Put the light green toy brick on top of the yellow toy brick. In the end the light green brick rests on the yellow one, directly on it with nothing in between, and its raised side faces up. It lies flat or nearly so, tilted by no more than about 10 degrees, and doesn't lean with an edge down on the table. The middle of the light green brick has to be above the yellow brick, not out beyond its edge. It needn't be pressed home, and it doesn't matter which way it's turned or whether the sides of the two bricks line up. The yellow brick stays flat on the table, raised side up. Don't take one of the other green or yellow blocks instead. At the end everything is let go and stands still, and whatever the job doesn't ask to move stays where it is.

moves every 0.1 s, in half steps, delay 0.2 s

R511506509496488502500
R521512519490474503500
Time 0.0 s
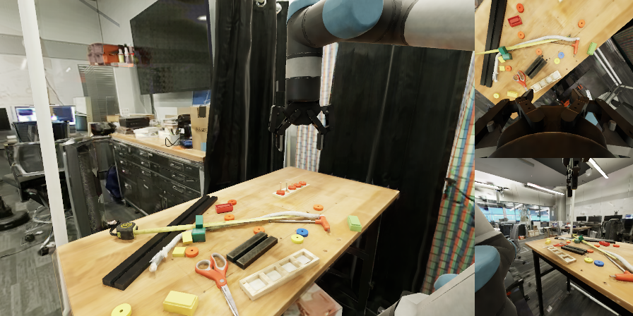C514 R536531386500600500600500503085

R540526537482452507500
R551534545475438510500
R565544556473424518493
R570548561471418522493
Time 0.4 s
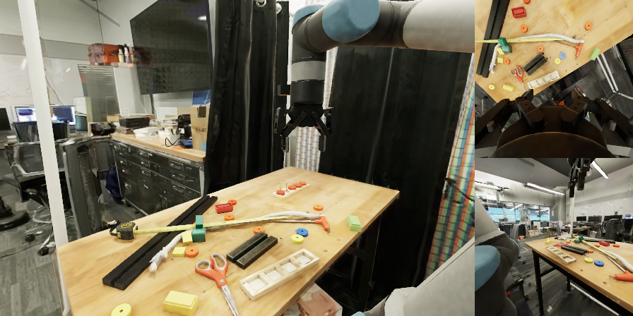C514 R540534390498600493597504522085

R572552563470416528490
R572552563472416532500
R570554561474418538494
R570556561475418543500
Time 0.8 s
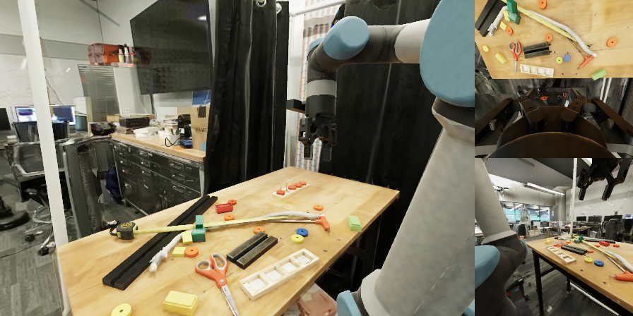C514 R553542401492596473572524565076

R570558561475422547494
R570560561477424549500
R568562558477426555494
R566562558478428557500
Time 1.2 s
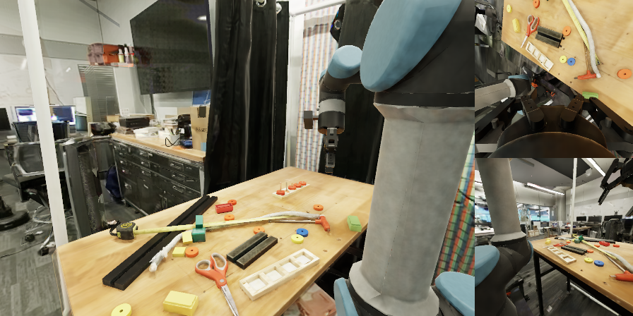C514 R566552413486587453522549584070

R566564558480432563494
R567566556480436565500
R565570554482438571500
R563572552481442573500
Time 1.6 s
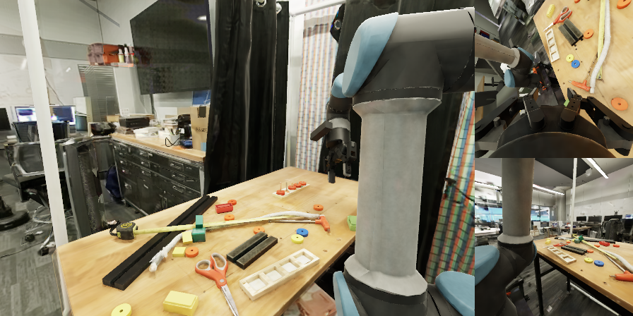C514 R578563423482574435465557574063

R559578550483446577500
R557580548483450577500
R546578537488458571500
R536572528488466563500
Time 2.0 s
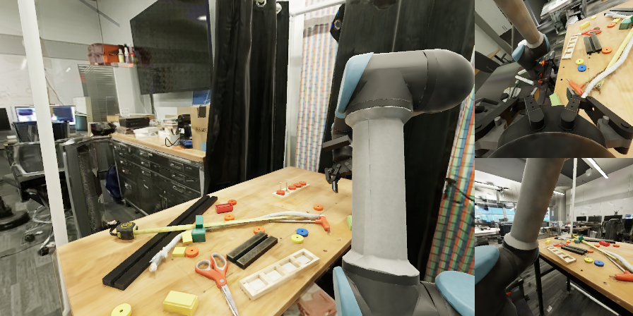C514 R589577433478556420420536547062

R521556513491478548500
R511542509492484536500
R504522500497492518500
R502510500498496508500
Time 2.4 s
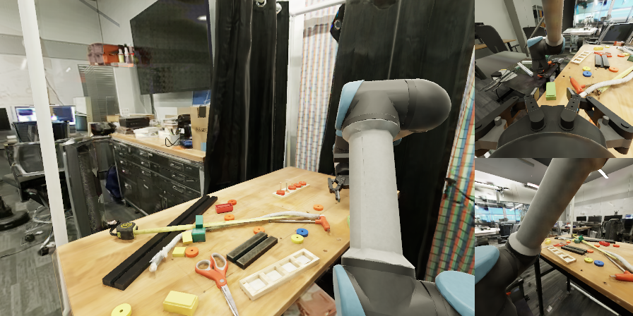C514 R594588438476542413404505528062

hold
hold
hold
hold
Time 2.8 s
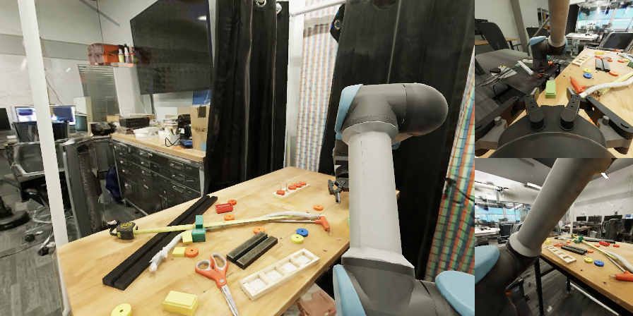C514 R595590438476540412403500526062

R501508486500500500500
R500514476502500498500
R498524462506500498500
R497528460508502499500
R498532464
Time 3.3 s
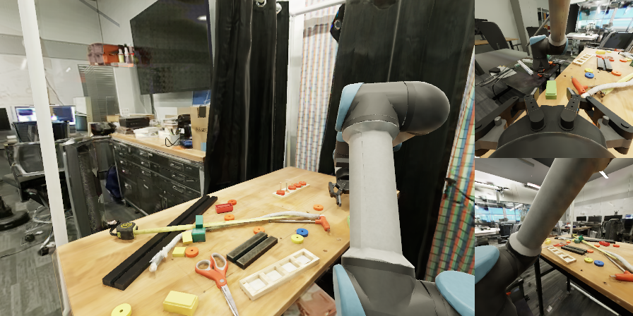C514 R595592436477541412403500526062

R498530474
R499524488
R500518494
R502510498
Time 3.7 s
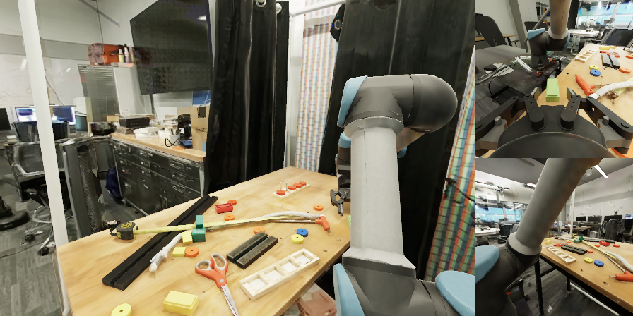C514 R594598430476543413404500526062

R500506498
hold
hold
R500500498500500500460
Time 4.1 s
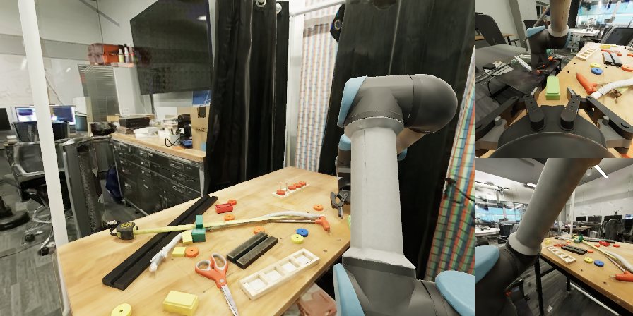C514 R594600430476544413404500526062

R500500498500500500460
R500500500500500500460
R500498500500500500460
R500498500500500500470
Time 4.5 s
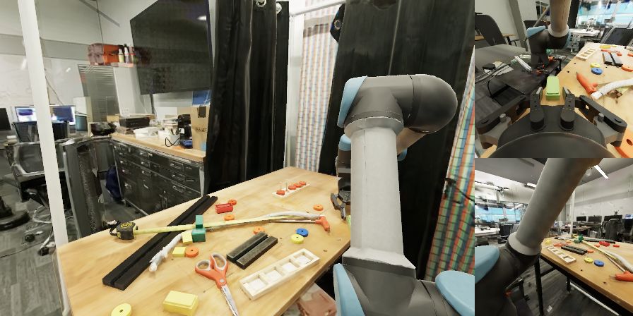C514 R594600430476544413404500526037

R500500500500500500471
R500484500500500500471
R498468500
R492442496
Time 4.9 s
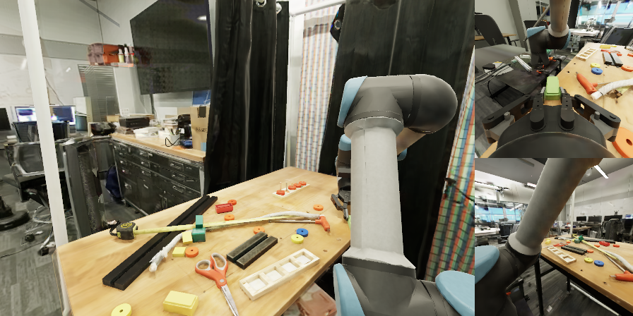C514 R594600430476544413404500526029

R486428493502502498490
R459416479502512498490
R436416470502520498490
R405434452500528500490
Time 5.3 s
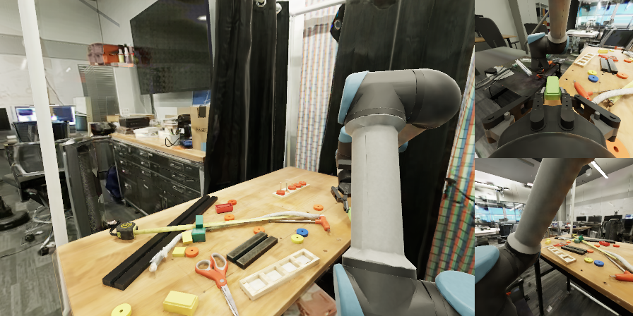C514 R593592429476543413404500527029

R389452441500528500490
R376472432500530500490
R374480432500528500490
R374490434500530500490
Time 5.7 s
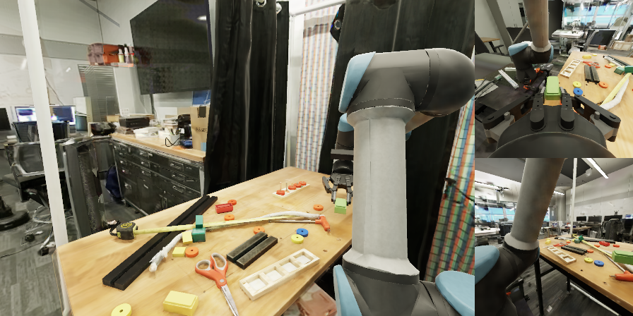C514 R576579420461543419410500543029

R374496434500530500490
R374502432502530498490
R374504432500528498490
R374506432500528500490
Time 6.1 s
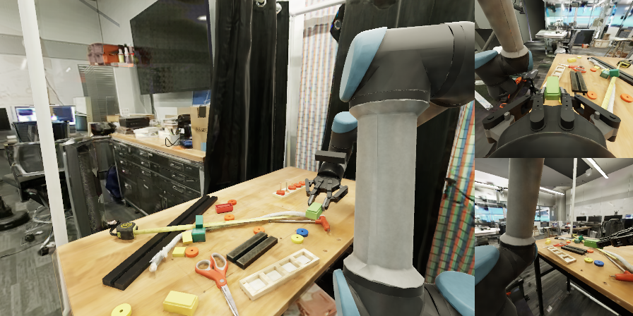C514 R553578407447543427419500559029

R374508432500530500490
R376512432502530500490
R376512432500530500490
R386514439500526500490
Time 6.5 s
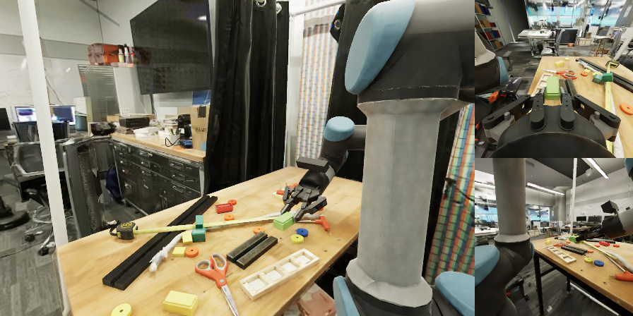C514 R530579395434544438432500573029

R393514441500524500490
R415514453500518500490
R428514459500512500490
R452510473
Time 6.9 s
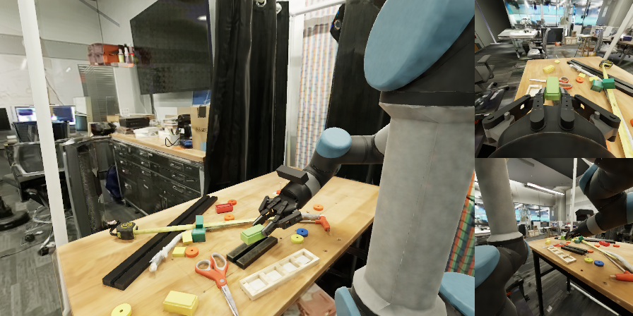C514 R512582386426544449443500582029

R465508480
R485504489
R492502494
hold
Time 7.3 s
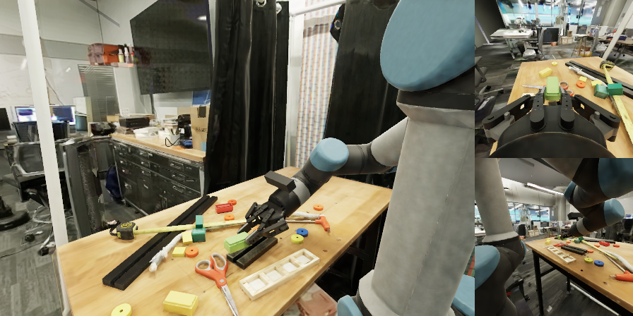C514 R502584380424544453448500585029

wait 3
R485500485
R472500470
R451502449
R442504438
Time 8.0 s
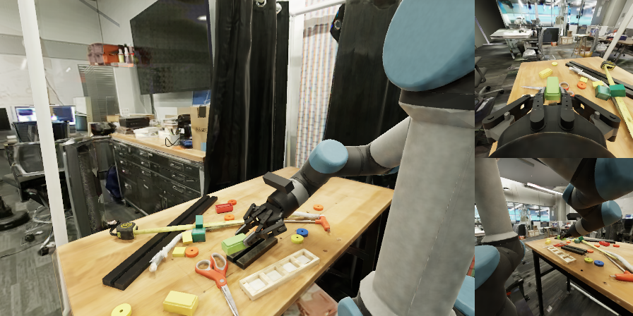C514 R501584379424544453448500585029

R434506432
R436508432
R436510432
R436512432
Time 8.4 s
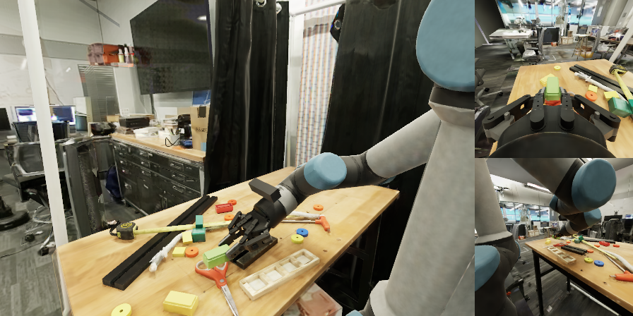C514 R489585367424544453448500585029

R442516438
R449522445
R466528462
R478530475
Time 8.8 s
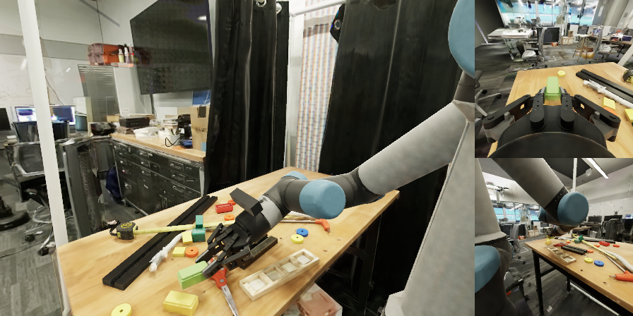C514 R478587355424544453448499585029

R491526489
R494520494
R498512498
R498510498
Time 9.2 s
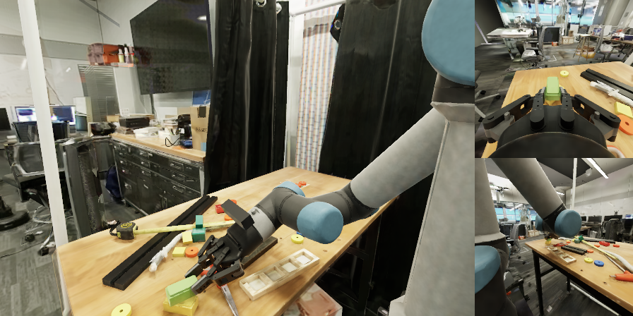C514 R474592351424544453448500585029

R500506498
R500504498
hold
hold
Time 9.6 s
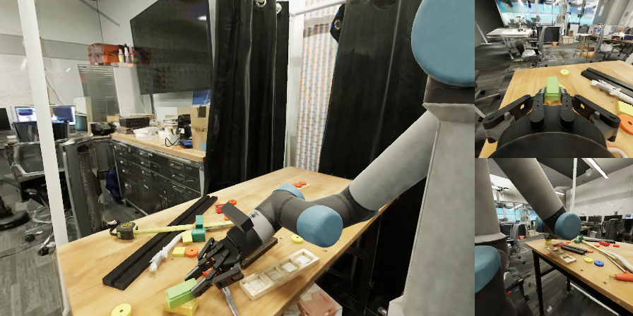C514 R474593351424544453448500585029

hold
R500500500498500502528
R500500500498500500528
R502498500500500500528
R502496502500500500519
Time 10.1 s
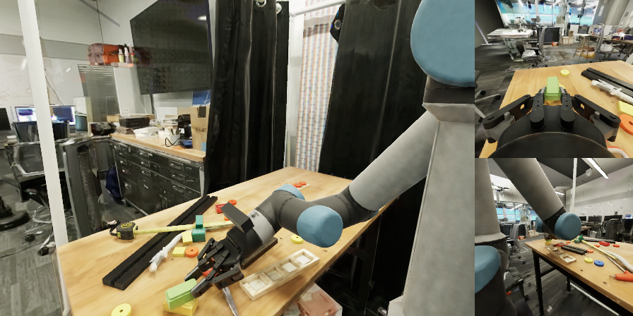C514 R474593351423544453448500585033

R508480506500500502507
R511466511
R523446517
R529436522
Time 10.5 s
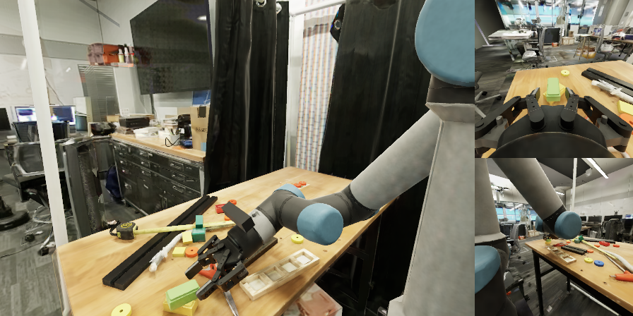C514 R475593351424543452447501585057

R531436524
R529442522
R523458517
R517468515
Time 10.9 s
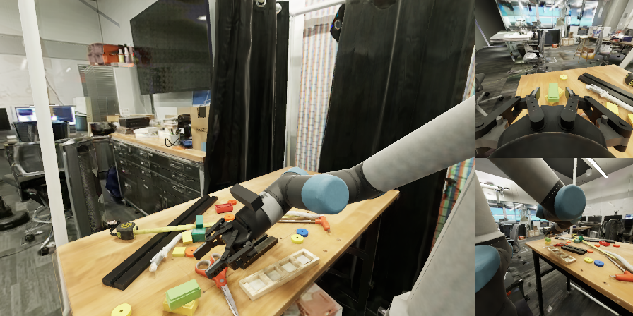C514 R480582354423543452448501585057

R509484511
R504492506
R502498504
R500498504
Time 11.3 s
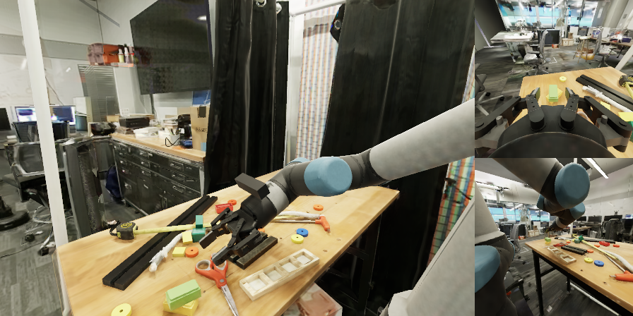C514 R483577356423543452448501585057

hold
hold
hold
hold
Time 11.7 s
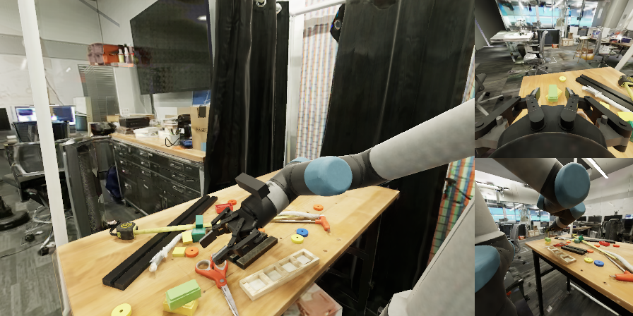C514 R483577356423543452448501585057

hold
hold
hold
hold
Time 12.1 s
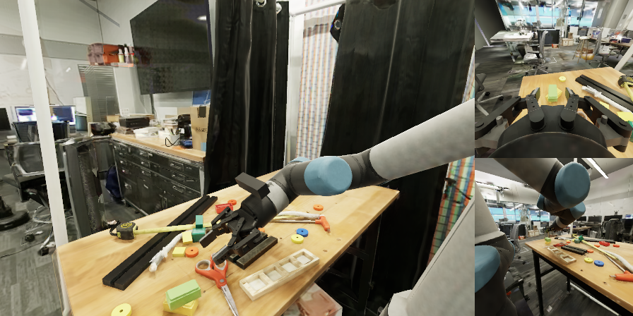C514 R483577356423543453448500585057

hold
hold
hold
hold
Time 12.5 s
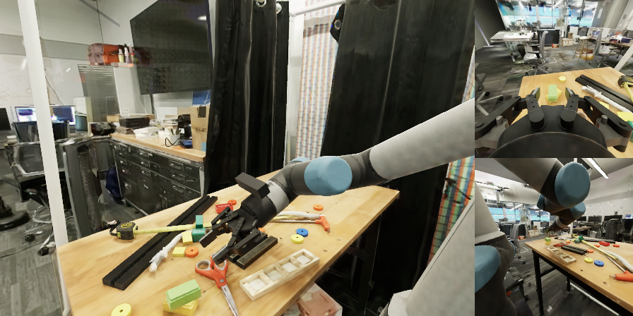C514 R483577356423543453448500585057

hold
hold
hold
hold
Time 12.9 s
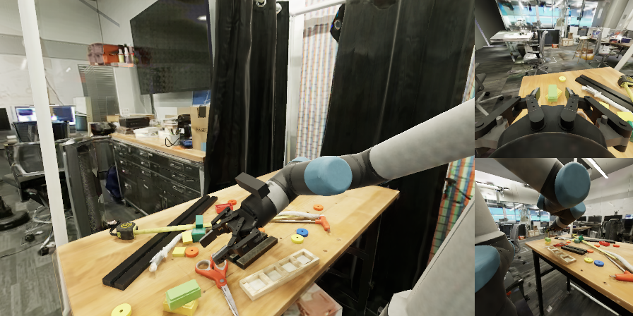C514 R483577356423543453448500585057

done
